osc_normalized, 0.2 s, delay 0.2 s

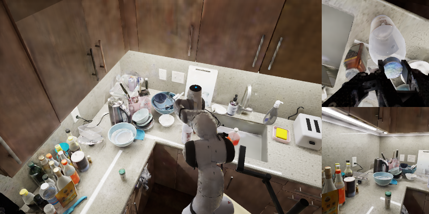R 470 -460 256, 13 -13 -98, 70 71 0, 32. Camera -111 442 1356, 51 -53 -68, -72 -69 0

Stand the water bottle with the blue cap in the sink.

[-0.263, -0.213, 0.021, -0.002, 0.000, -0.106, 1.00]
